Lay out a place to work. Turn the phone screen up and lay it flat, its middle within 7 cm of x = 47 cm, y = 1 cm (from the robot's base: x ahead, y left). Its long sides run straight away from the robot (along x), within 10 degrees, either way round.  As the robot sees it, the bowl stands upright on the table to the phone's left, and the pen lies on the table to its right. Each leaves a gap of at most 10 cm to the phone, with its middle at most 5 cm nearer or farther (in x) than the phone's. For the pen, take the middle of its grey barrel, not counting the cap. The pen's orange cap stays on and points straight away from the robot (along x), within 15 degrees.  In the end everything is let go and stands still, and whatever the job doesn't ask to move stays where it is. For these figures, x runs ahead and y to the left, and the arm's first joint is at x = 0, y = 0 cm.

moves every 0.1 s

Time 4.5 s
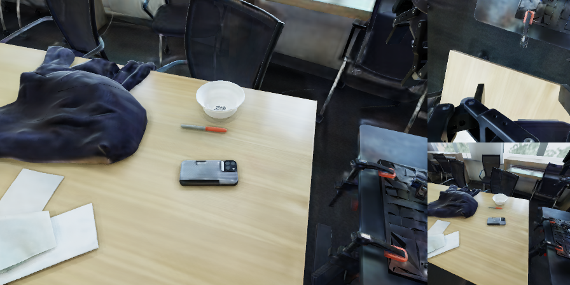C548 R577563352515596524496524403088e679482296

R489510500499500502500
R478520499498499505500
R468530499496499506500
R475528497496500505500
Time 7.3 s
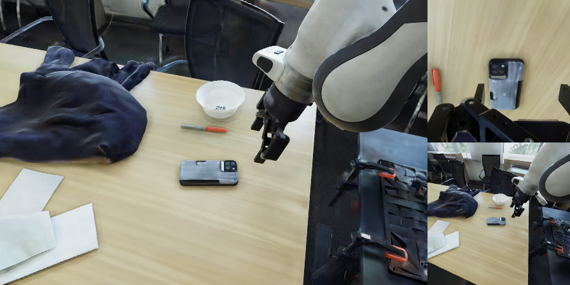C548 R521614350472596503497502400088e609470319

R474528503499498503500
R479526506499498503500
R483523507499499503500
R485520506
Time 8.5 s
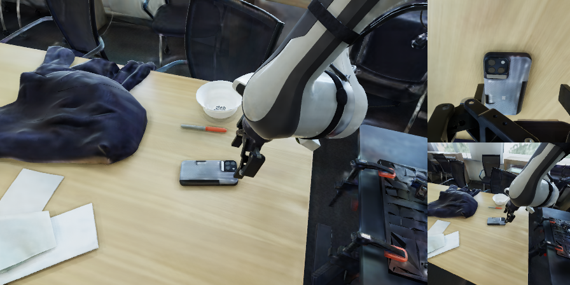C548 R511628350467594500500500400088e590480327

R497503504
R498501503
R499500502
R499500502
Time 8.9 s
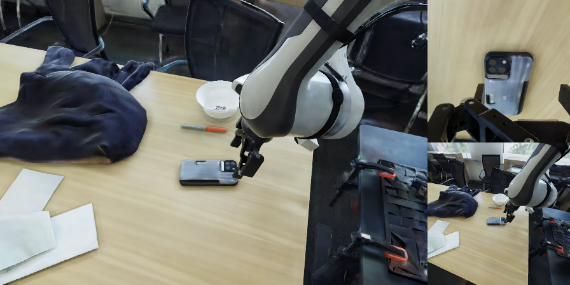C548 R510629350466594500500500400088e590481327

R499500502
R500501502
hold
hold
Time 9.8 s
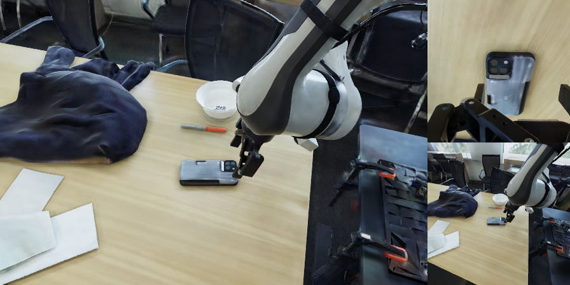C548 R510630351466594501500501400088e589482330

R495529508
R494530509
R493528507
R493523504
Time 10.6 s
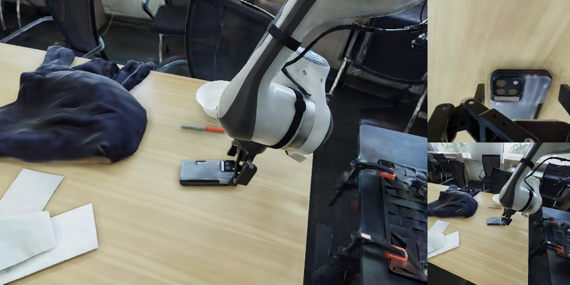C548 R509642353466594501499500400088e583493346

R496511500
R497510500
R497508500
R498506501
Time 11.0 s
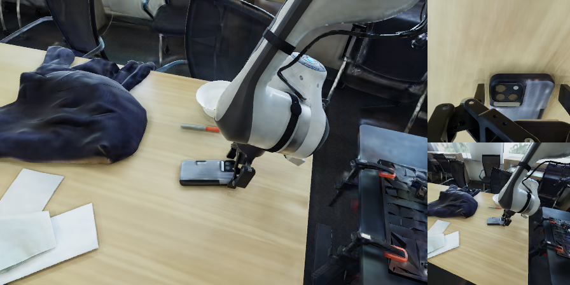C548 R508644353466594501498500400088e582496349

R498503501
R498502501
R498501501
R498501500
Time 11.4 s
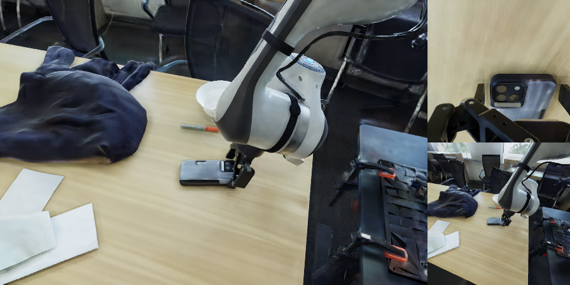C548 R508644353466594500499500400088e582497350

hold
hold
hold
hold
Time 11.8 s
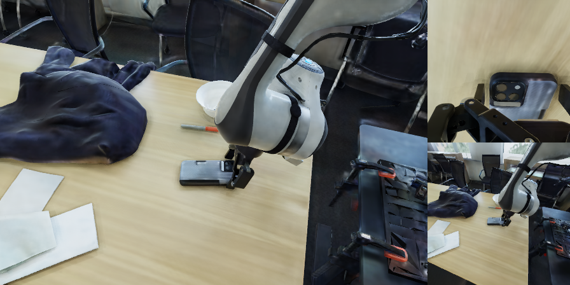C548 R507645353466594500501500400088e582497350

R502500501
R502500501
R502500501
R502500500
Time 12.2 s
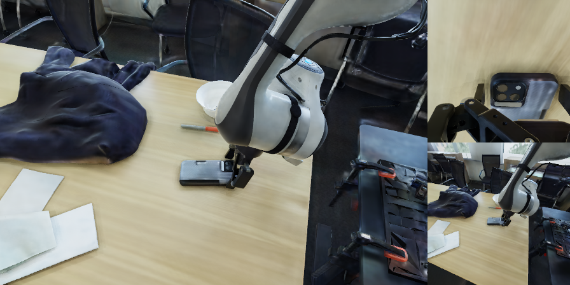C548 R507645353466594500500500400088e582497350

R502500500
hold
R502500499
R501499499500500500460
R501499499500500500460
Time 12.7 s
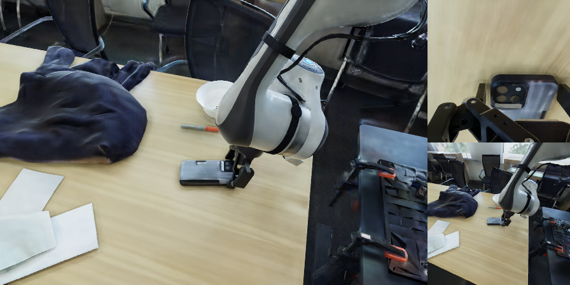C548 R507645353466594500500500400081e582497350

R500499499500500500460
R501497499500500500460
R501497500500500500460
R501497500500500500460
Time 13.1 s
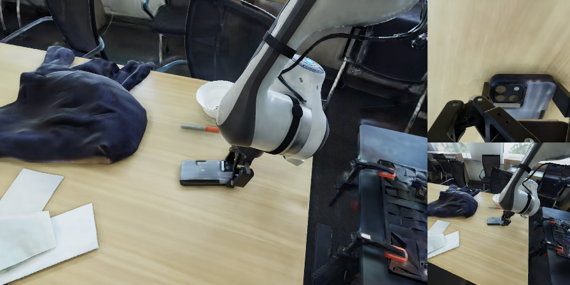C548 R508645353466594500500500400075e582497350

R501497500
R500497500
R500497500
R500497500
R504490500501499498490
R502479499
R502466499502500497490
R500462494
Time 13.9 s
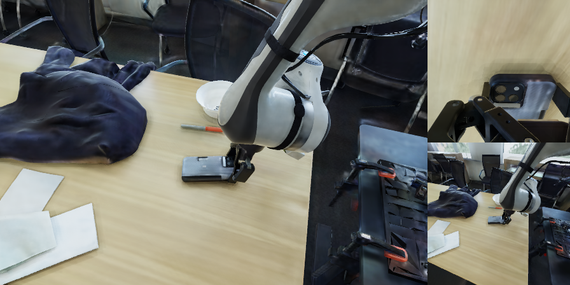C548 R509642355469595501500502400075e581491336

R500460491503499496490
R505464490504498493490
R511467494505497489490
R513471494506498489490
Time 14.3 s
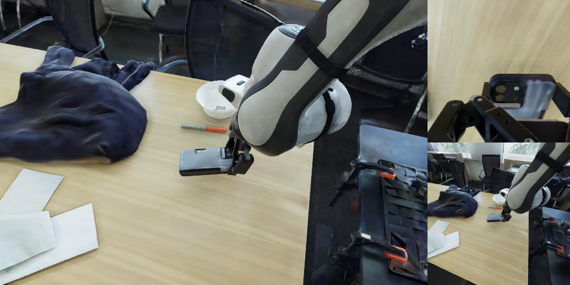C548 R509631354476597505502506400075e585483318

R514472495507497486490
R514474497509495483490
R513475499511494480490
R511476501512494480490
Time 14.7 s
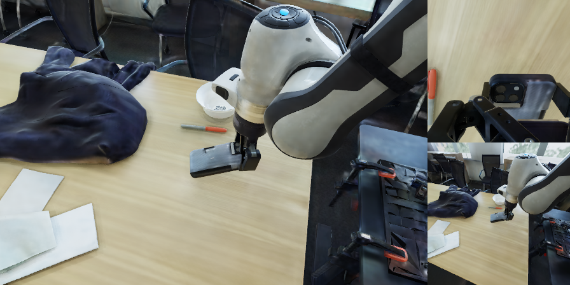C548 R516624352495599512508513401075e590479307

R507478502512494479490
R502478504512493479490
R498479507512493479490
R496481510513492478490
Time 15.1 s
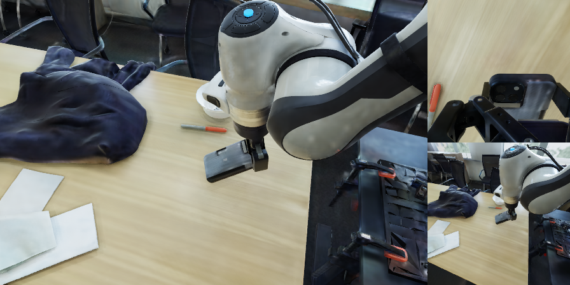C548 R522619350517596520516518403075e592478301

R495483511514492478490
R495484511514492477490
R494485510513492477490
R494486509513492476490
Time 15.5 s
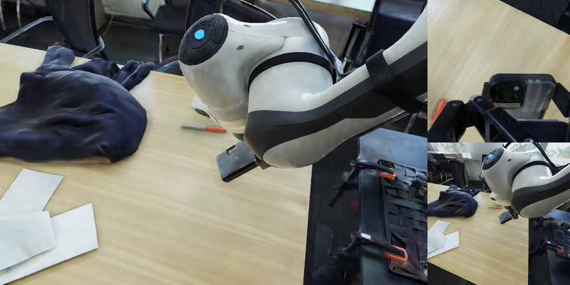C548 R527614352539587530525521406075e588482295

R493488508512491476490
R493489506511491475490
R489494504508492482490
R485498504505493488490
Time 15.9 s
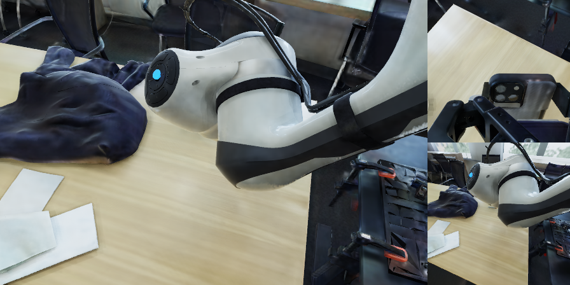C548 R530611352554574539533524409075e583488290

R484501504502494494490
R485501504501495496490
R486500503500495497490
R486500502499495498490
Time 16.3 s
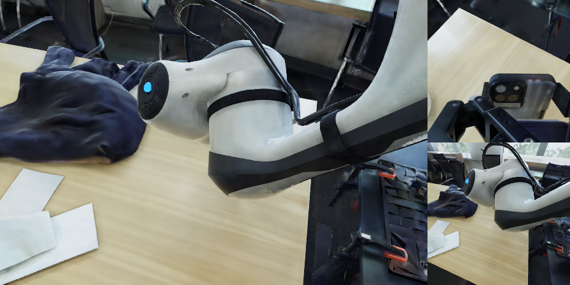C548 R529611353556572542536524410075e580491288

R487501501499496498490
R491501501
R495501501
R498501501
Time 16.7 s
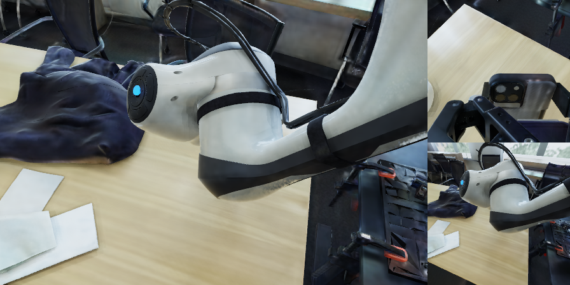C548 R526611353556571543539523411075e579492289

hold
hold
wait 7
R506497499502500493490
R510494499504499486490
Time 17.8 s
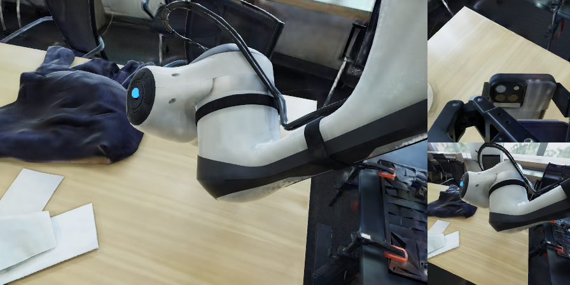C548 R526611353557570543539523411075e578493288

R511493500506498480490
R508495502507497477490
R507498504508497475490
R506499505508497474490
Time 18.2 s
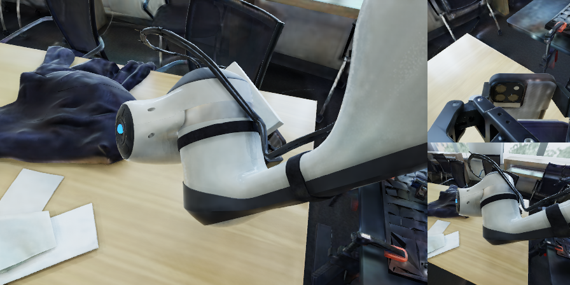C548 R532606352571552547546517413075e574499286

R506501505508497473490
R506502505507498473490
R505505504507498473490
R505507504507499473490
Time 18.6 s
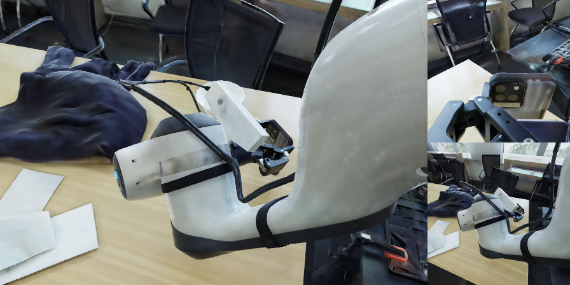C548 R536605352581528551551510415075e567512284

R499512500507499473490
R494517496506500473490
R484523491505500479490
R476527488504500485490
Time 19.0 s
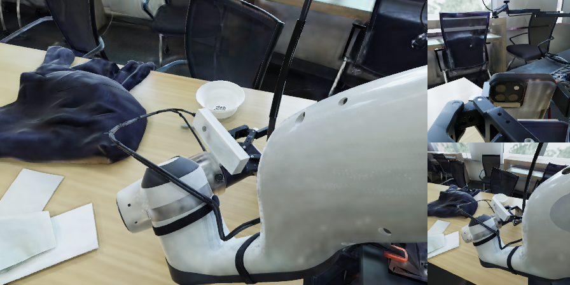C548 R536608350585506552552502415075e560527283

R469527486502500491490
R464525483501500494490
R465524485498503501490
R468524488494506507490
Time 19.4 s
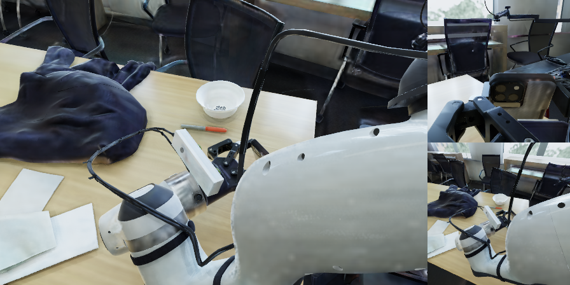C548 R526612345585502553553501415075e556540287

R475525492491511514490
R479526495488514519490
R481530496487515522490
R482532496488515525490
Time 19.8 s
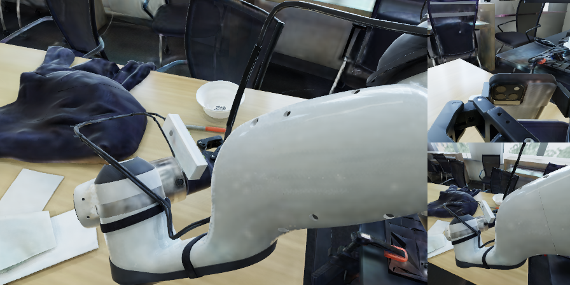C548 R521614346589518542542500409076e554541294

R481535496489515527490
R481538496489514528490
R481540496490514529490
R484542497491515528490
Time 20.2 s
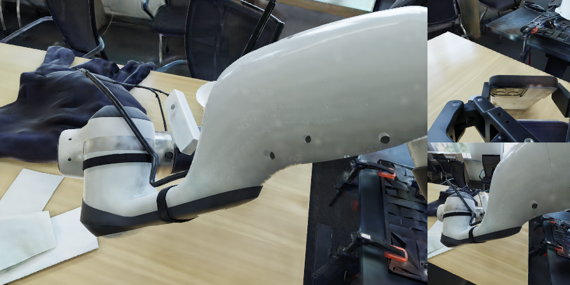C548 R514616347586542528531501405076e554533301

R487543498492516528490
R489544498493516528490
R490546499494517528490
R492546500495517528490
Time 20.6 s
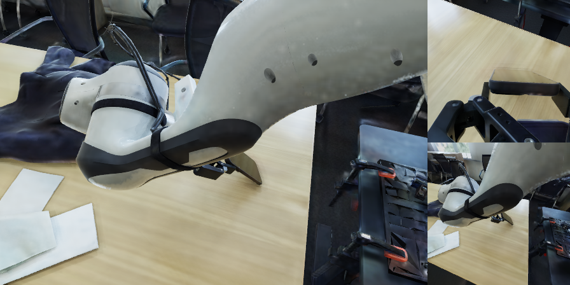C548 R508622349575565514518501402076e556523305

R494544501496517527490
R497540501497518526490
R499536501498518526490
R500533502498518526490
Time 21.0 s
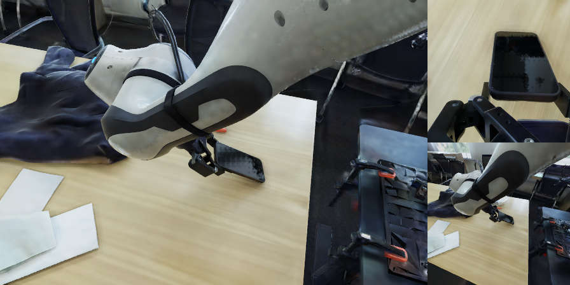C548 R503630353557582504505501400076e559515307

R502530503499518526490
R503527504499518526490
R505526505500518526490
R506524505501517525490
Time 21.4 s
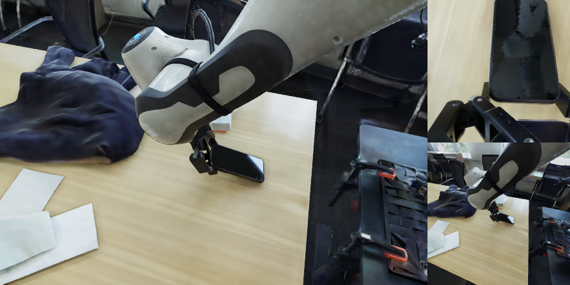C548 R500635356537593498492501400076e563507308

R509518502501514518490
R510516501501512516490
R509515500501511515490
R508516500502510515490
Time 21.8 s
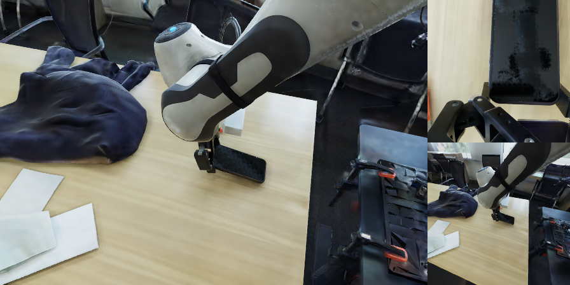C548 R500639360519598498480502402076e566502309

R508514500501509513490
R509513500501508512490
R509512502501508512490
R509512504502508512490
